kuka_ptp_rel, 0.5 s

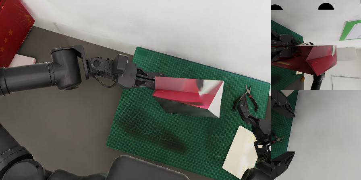R joints 21 -10 -27 -128 -13 31 34, 476 -341 127, 92 27 -30, 27 -96 -3, 108. L joints 109 113 86 -120 59 -6 -22, 380 -11 227, 17 -95 -24, -98 -16 -8, 2. Camera 154 35 1016, 21 7 -98, 30 -95 0

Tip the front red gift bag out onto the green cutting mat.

L: PTP_REL {A1 3.96, A2 2.38, A3 0.19, A4 10.03, A5 0.80, A6 -11.11, A7 -5.64}
L: GRIP(0.0)
